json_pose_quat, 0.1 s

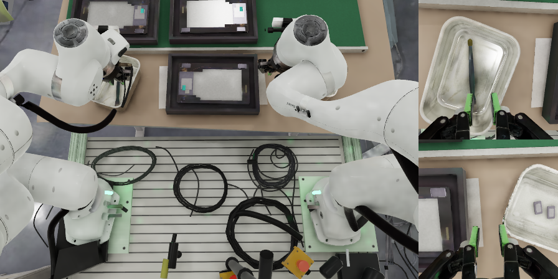R 363 -199 97, 27 0 -96, 1 -100 0, 26. L 334 296 88, 20 1 -98, 3 -100 -1, 24. Camera -144 10 973, 31 0 -95, 0 -100 0
{"right": {"position": [0.363, -0.199, 0.097], "rotation": [0.001, 0.990, 0.007, 0.138], "gripper": 0.026}, "left": {"position": [0.334, 0.296, 0.088], "rotation": [0.004, -0.995, -0.012, -0.101], "gripper": 0.024}}

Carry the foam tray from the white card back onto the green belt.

{"right": {"position": [0.357, -0.161, 0.081], "rotation": [0.003, 0.988, -0.007, 0.157]}, "left": {"position": [0.343, 0.238, 0.092], "rotation": [-0.001, -0.984, 0.000, -0.177]}}
